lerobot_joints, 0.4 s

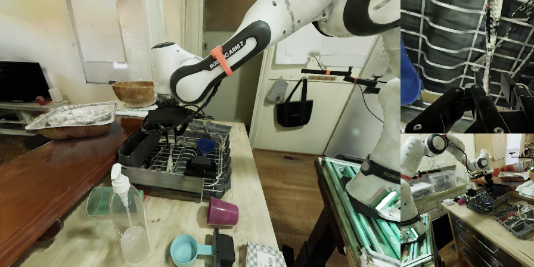R joints 19 40 -7 -85 -8 128 77, 719 130 144, 9 -17 -98, 86 52 -1, 26. Camera 385 610 458, 36 -82 -44, -91 -41 3
{"j1.pos": 19.0, "j2.pos": 40.0, "j3.pos": -7.4, "j4.pos": -85.2, "j5.pos": -8.4, "j6.pos": 127.7, "j7.pos": 76.8, "grip.pos": 31}

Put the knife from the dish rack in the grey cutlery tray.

{"j1.pos": 21.5, "j2.pos": 45.3, "j3.pos": -10.2, "j4.pos": -84.1, "j5.pos": -12.1, "j6.pos": 132.5, "j7.pos": 81.7, "grip.pos": 32}
